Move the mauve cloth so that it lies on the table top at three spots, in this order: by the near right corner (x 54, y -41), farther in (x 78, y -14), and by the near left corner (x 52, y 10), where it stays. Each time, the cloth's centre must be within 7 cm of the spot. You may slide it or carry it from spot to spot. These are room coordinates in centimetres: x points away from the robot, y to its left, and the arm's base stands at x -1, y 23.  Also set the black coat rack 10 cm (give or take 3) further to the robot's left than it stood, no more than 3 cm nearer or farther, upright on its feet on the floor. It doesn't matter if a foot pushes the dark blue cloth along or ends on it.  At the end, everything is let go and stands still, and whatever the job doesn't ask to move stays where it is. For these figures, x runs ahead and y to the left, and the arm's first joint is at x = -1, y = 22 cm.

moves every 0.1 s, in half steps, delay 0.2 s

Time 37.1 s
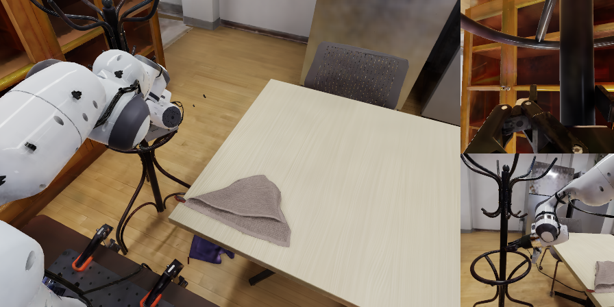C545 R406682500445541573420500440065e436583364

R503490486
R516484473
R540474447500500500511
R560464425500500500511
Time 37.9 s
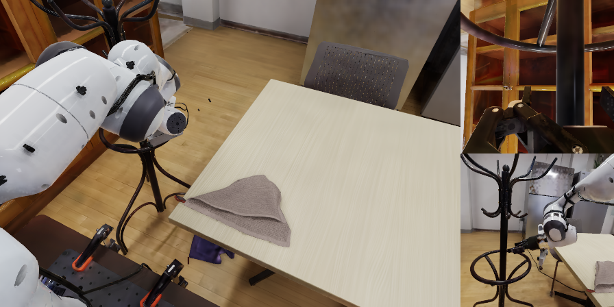C545 R414681492446541574419501441079e445575363

R492478475498494504500
R487482487500494504500
R489484493
R494484496
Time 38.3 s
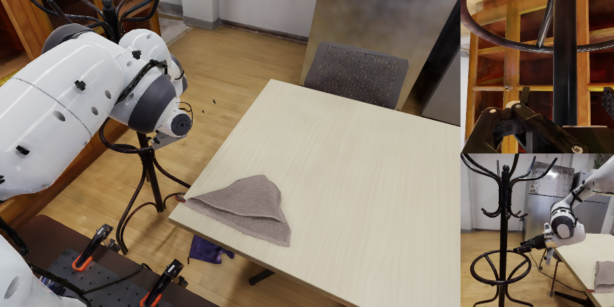C545 R417679486446542573420501440080e451568361

R498486498
R502490498
R504496498
R504500498
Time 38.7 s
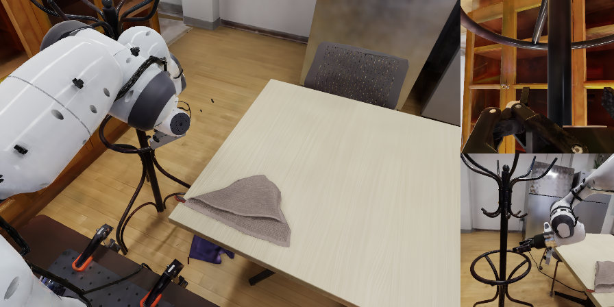C545 R415677485445541572421500439080e451566361

hold
hold
hold
hold
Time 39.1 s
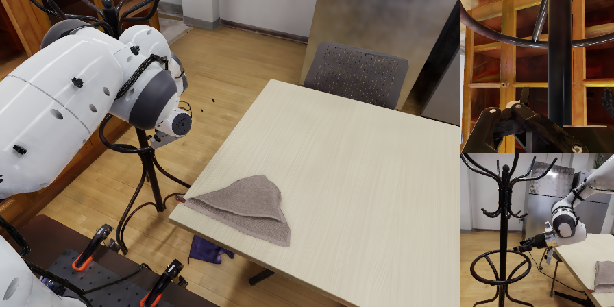C545 R416676485444541572421500439080e452566361

hold
hold
hold
hold
hold
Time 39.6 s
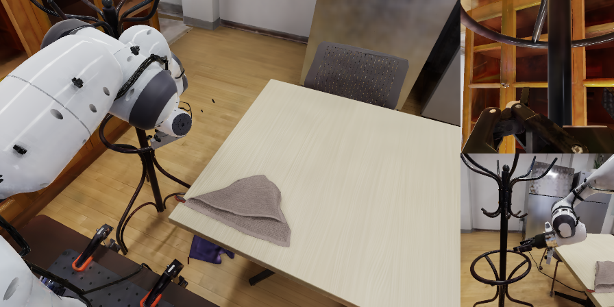C545 R416676485444541572421500439080e452566361

hold
hold
hold
hold
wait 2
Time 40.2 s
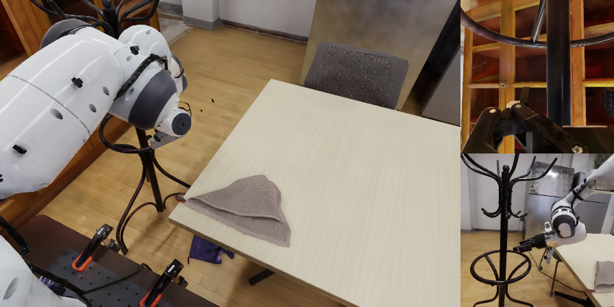C545 R415676485444541572421500439080e452566361

done
